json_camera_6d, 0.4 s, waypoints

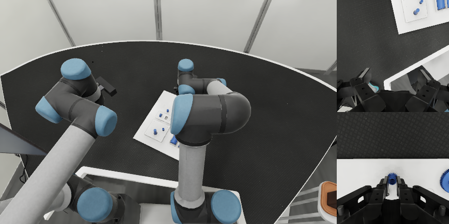R 89 -79 1212, 1 52 85, 89 39 -25, 14. L -275 19 839, 2 52 86, 74 57 -36, 85. Camera 1051, -2 -52 -86
{"right": {"position": [0.089, -0.079, 1.212], "rotation": [0.458, -0.762, 0.458, 0.889, 0.385, -0.248], "gripper": 0.014}, "left": {"position": [-0.275, 0.019, 0.839], "rotation": [0.677, -0.636, 0.369, 0.736, 0.573, -0.361], "gripper": 0.085}}

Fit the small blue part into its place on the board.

{"right": {"position": [0.089, -0.074, 1.220], "rotation": [0.458, -0.763, 0.457, 0.889, 0.385, -0.248], "gripper": 0.000}, "left": {"position": [-0.275, 0.019, 0.839], "rotation": [0.677, -0.636, 0.369, 0.736, 0.573, -0.361], "gripper": 0.085}}
